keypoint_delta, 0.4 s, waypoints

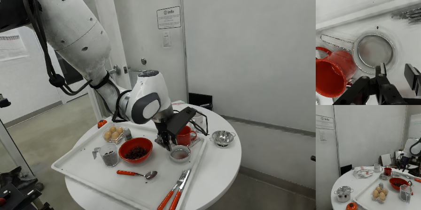R -5 478 586, 13 98 15, -66 20 -72, 32. Camera 585, -6 43 90, 99 13 0

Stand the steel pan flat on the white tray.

R498579506504498502497500496
